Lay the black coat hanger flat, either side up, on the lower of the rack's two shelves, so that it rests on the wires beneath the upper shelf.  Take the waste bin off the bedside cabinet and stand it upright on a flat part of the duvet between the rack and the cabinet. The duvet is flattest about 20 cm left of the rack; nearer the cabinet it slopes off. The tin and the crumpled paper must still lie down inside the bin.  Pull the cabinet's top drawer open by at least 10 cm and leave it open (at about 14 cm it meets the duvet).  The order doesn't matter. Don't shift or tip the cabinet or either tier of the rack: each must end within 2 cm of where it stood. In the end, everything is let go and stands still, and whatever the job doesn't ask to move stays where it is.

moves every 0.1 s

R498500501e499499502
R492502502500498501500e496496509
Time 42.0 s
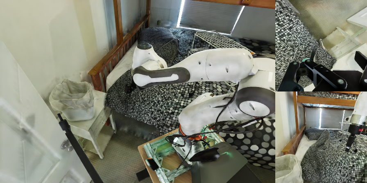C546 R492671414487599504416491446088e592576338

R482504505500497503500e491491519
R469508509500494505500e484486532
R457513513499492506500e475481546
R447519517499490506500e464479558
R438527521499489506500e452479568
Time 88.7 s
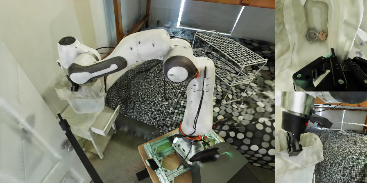C546 R406657410481598512508514401007e536579377

R530469492
R516481495
R506489497
R501491499
R499490499
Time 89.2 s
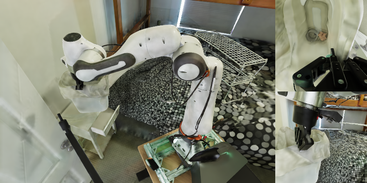C546 R414652408482598512508513401007e543575375

R497488500
R497487500
R497489500
R498492500
R498497500
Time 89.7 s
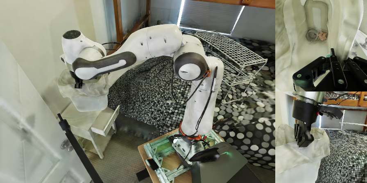C546 R414649408481597512508514401007e544575375

hold
R499502501
R498503501
R498502501
R498502501
R498502501
R498501501
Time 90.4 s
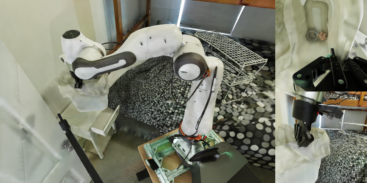C546 R414649408482598512508514401007e544575375

R498501501
hold
R501500506500501500493e500500501
R507501521500504500493e502499503
R516502544500507500493e506498507
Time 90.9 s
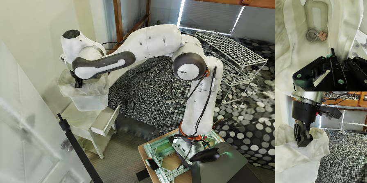C546 R414649410482598512507514401007e544575376

R529504570500512500493e510497512
R545506594500517500493e516496516
R563508612500520500493e522495517
R582510622500523500493e528493516
R565507583500516501493e525493509
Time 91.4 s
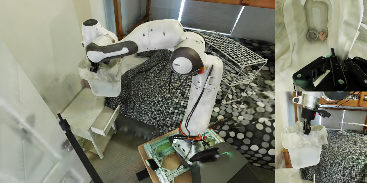C546 R432652450487598516482514403007e547575383

R578506582501517502493e530492505
R594506584501520502493e534491503
R622508598501525502493e540490502
R598506572501519502493e533491498
R612508568501521502493e534491495
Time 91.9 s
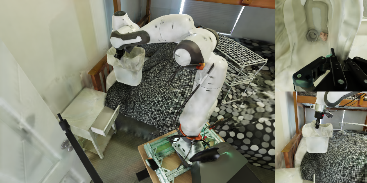C546 R469655487493598519455514412007e556573388

R623509559501523503493e534491490
R593507538501517503493e528492488
R613508539502520503493e530492486
R626508533502523503493e530492483
R647510530502526503493e531492480
